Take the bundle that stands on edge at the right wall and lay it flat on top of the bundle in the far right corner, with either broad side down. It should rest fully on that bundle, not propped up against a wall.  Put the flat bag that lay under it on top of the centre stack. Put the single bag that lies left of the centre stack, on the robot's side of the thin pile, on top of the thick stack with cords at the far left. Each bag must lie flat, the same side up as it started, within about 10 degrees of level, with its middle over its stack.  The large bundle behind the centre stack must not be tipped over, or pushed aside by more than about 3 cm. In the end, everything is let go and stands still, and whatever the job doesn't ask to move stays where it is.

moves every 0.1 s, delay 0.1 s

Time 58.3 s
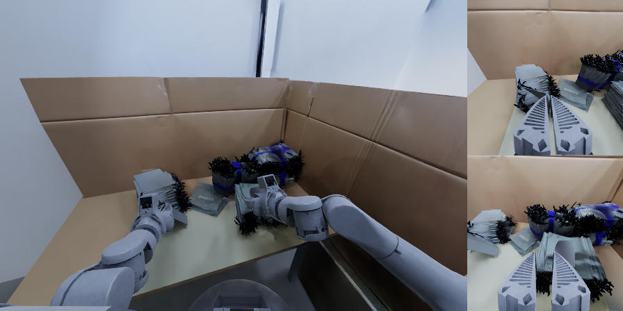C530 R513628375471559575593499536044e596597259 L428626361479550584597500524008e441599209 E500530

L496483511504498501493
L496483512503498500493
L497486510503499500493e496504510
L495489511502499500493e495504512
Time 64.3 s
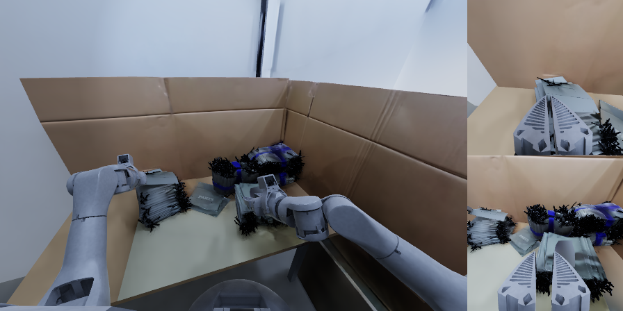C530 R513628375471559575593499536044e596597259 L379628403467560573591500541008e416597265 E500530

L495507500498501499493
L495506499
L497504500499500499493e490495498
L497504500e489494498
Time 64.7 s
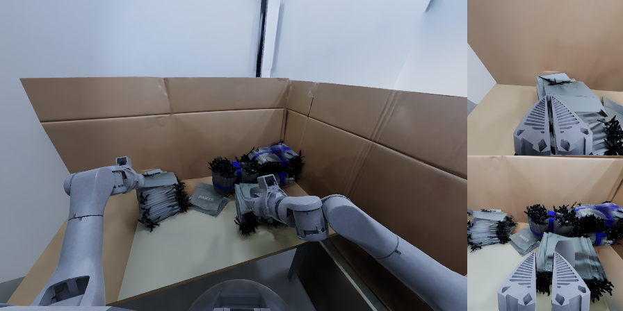C530 R513628375471559575593499536044e596597259 L378631402469562572592500540008e415596265 E500530

L492503499499499500493
L495505499
L496503500
L497502501499500500493
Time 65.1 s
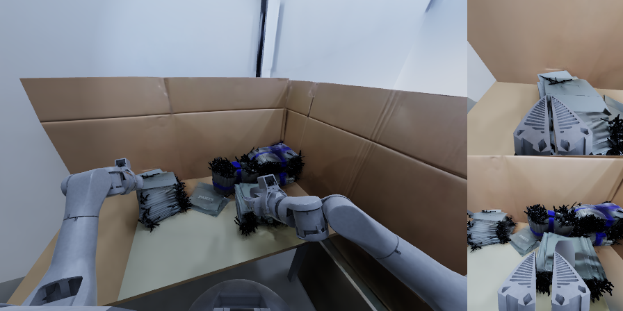C530 R513628375471559575593499536044e596597259 L376633402469564570591500541008e412594264 E500530

L498502501e490494500
L498501501e489494498
L494501500
L496503500499500500493
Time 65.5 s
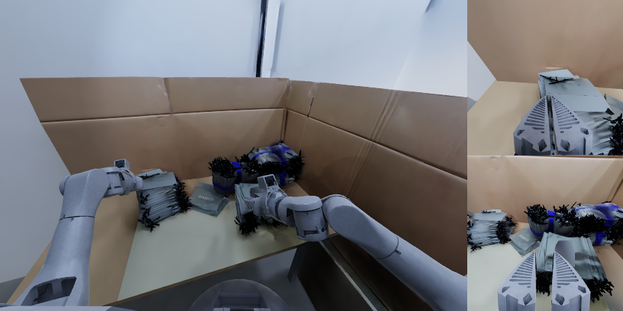C530 R513628375471559575593499536044e596597259 L375635401469565570591500541008e409593264 E500530

L498503500
L499502501
L500502501500500499493
L499502501e490493499
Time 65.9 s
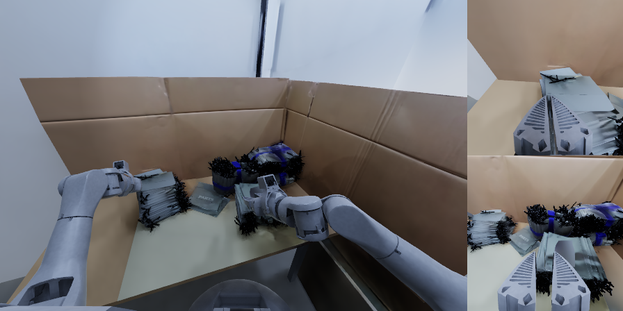C530 R513628375471559575593499536044e596597259 L374637401469566569591500541008e408592263 E500530

L499501501499500499493e488492499
L493502499
L497500501
L500498502
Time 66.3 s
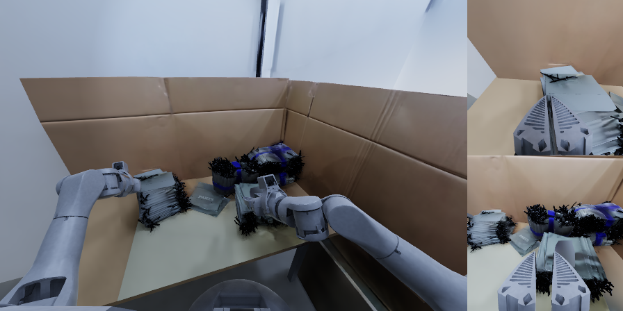C530 R513628375471559575593499536044e596597259 L373638400470567568591500541008e405590263 E500530

L501497503
L501497503
L502497503
L502497503
L501498502
L500498501
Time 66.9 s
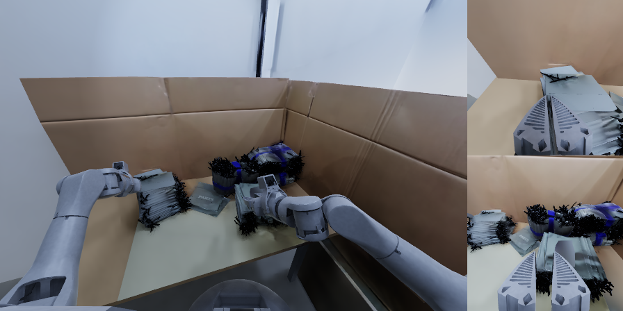C530 R513628375471559575593499536044e596597259 L373638401470567568591500541008e405590263 E500530

hold
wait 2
L500499500500500500523
L500500500500500500523
L500500500500500500519
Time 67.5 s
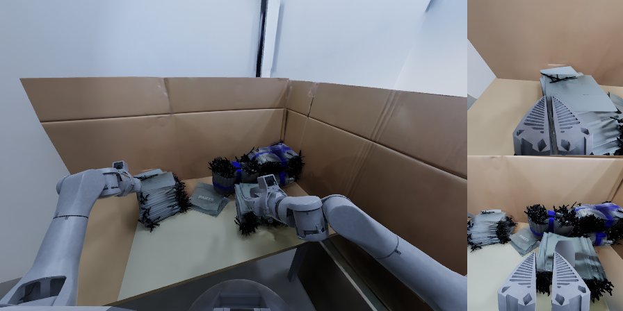C530 R513628375471559575593499536044e596597259 L373638401470567568591500541019e405590263 E500530

hold
hold
hold
hold
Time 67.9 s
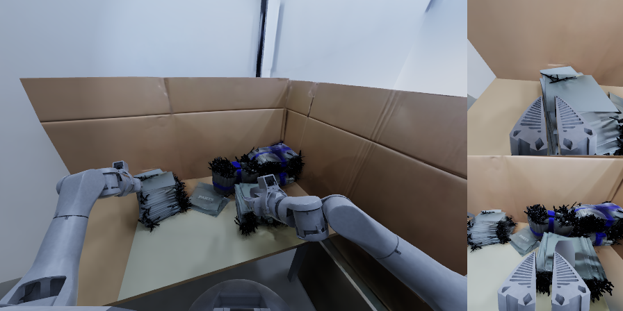C530 R513628375471559575593499536044e596597259 L373638401470567568591500541029e405590263 E500530

L500495498502500501508
L500489495503500502508
L500487493503500502505
L502488493503500501500
L502489493503500501500e494499485
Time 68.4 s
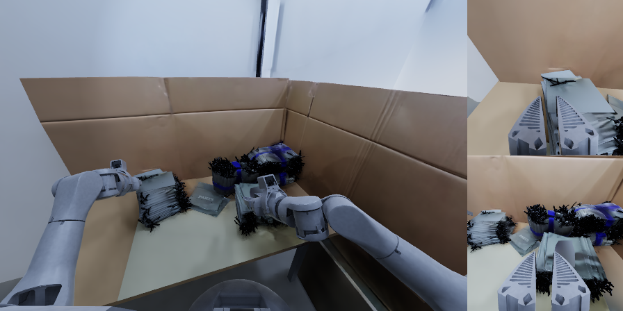C530 R513628375471559575593499536044e596597259 L373632399468563571591500541036e405591259 E500530

L502492494503500501500e492498486
L498490494503500502508
L500489494503500502508
L499487493504500501505
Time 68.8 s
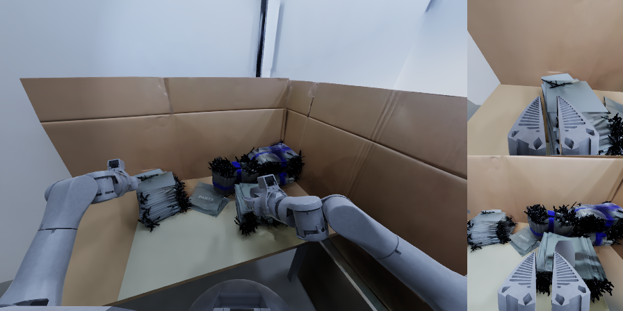C530 R513628375471559575593499536044e596597259 L374627397467559574591500540043e403591254 E500530

L500488493504500501500
L502489494503500501500
L503491495503500501500e495497489
L501496497e494496492
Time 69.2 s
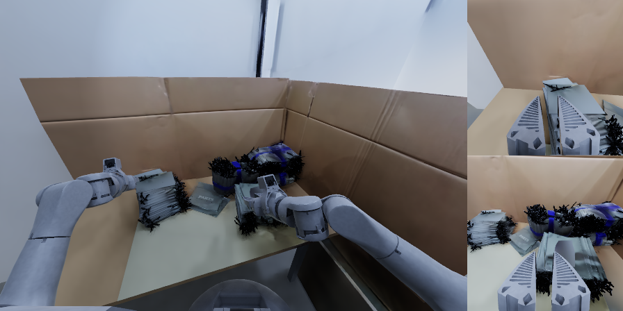C530 R513628375471559575593499536044e596597259 L374623395466555576591500540044e403592251 E500530

L498500497
hold
hold
hold
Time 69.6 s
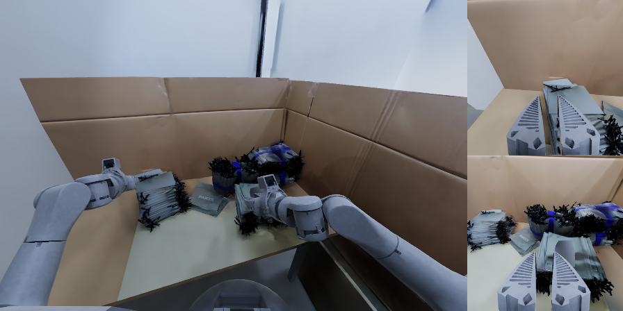C530 R513628375471559575593499536044e596597259 L374622395466554577591500541044e402591249 E500530

hold
hold
hold
hold
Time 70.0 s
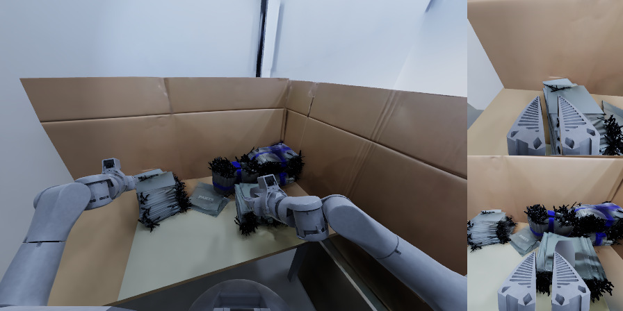C530 R513628375471559575593499536044e596597259 L374622395466554577591500541044e402591249 E500530

hold
hold
hold
hold
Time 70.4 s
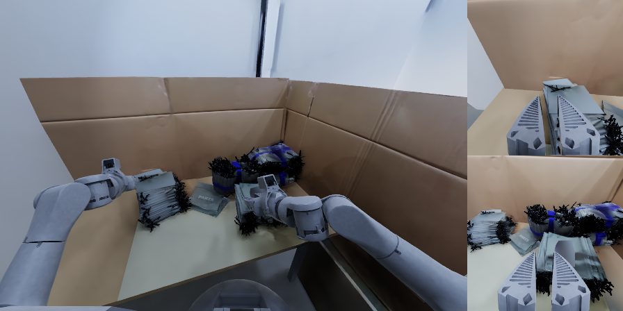C530 R513628375471559575593499536044e596597259 L374622395466554577591500541044e402591249 E500530

hold
hold
hold
hold
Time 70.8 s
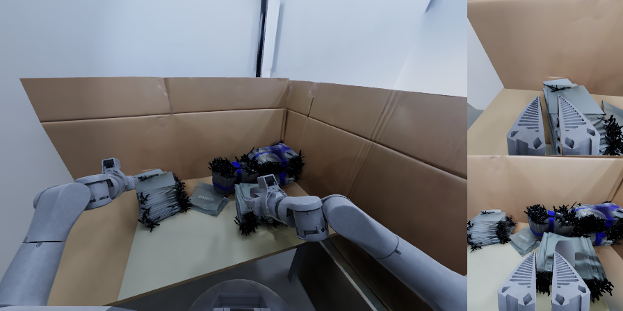C530 R513628375471559575593499536044e596597259 L374622395466554577591500541044e402591249 E500530

done
